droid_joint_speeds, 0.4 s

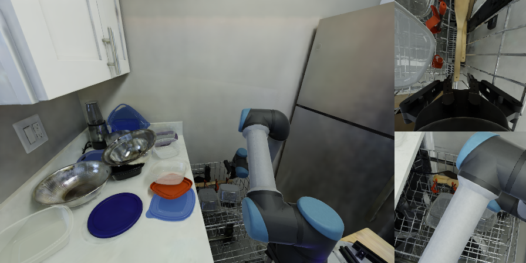R joints -198 -27 99 -179 -79 -113, 691 -37 -300, 34 9 -94, 93 10 35, 37. Camera -245 415 540, 89 -17 -42, -19 -98 1

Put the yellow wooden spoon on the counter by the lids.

[0.00, 0.12, -0.06, -0.07, 0.02, -0.01, 0.57]
